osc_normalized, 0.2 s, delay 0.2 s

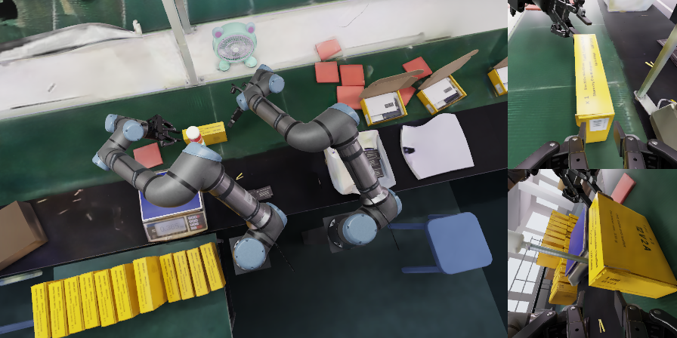R 610 190 140, -63 71 -33, 46 0 -89, 40. L 601 444 144, -7 -71 -70, -100 9 1, 38. Camera 30 210 1485, 24 -6 -97, -21 -98 1

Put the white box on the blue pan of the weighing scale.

[0.001, -0.039, 0.056, 0.005, -0.050, -0.001, -0.95, 0.001, -0.001, 0.053, 0.075, 0.002, 0.055, -0.78]
